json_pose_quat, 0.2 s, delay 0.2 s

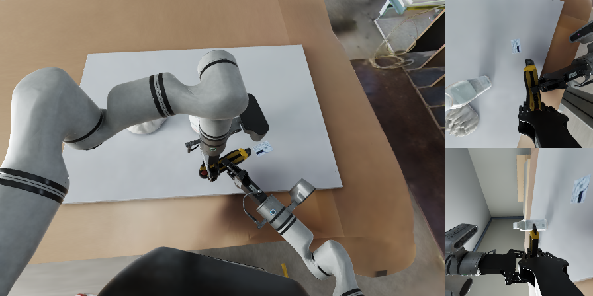R 346 40 137, 58 82 0, 0 0 -100, 23. L 322 84 151, -6 10 -99, -87 -50 0, 43. Camera 132 7 721, 41 9 -91, 21 -98 0
{"right": {"position": [0.346, 0.040, 0.137], "rotation": [0.673, -0.676, 0.214, -0.213], "gripper": 0.023}, "left": {"position": [0.322, 0.084, 0.151], "rotation": [0.029, -0.865, 0.498, 0.050], "gripper": 0.043}}

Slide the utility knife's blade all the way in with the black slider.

{"right": {"position": [0.333, 0.002, 0.138], "rotation": [0.678, -0.674, 0.207, -0.210], "gripper": 0.035}, "left": {"position": [0.322, 0.083, 0.151], "rotation": [0.027, -0.865, 0.498, 0.047], "gripper": 0.000}}
